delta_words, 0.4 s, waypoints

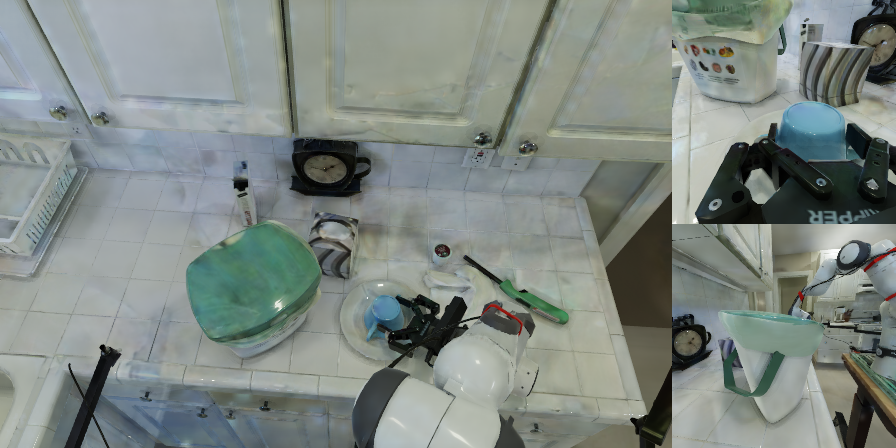R 122 1076 514, -81 22 55, 56 -1 83, 83. Camera 1136, 0 81 58, 100 0 0

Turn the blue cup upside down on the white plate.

R right 1 tipleft 1 open 6
